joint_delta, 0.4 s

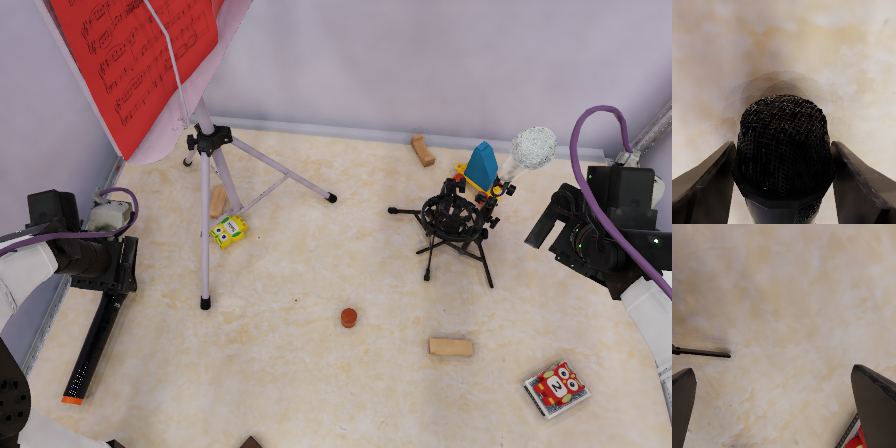R joints 3 92 81 -42 20 25, 408 -332 186, 57 -31 -76, -48 -88 0, 85. L joints 24 102 63 -32 8 23, 326 442 33, 34 1 -94, -1 -100 -1, 50. Camera 69 0 797, 49 5 -87, 11 -99 0

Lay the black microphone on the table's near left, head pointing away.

R500500500500500500501 L499496500495501498483
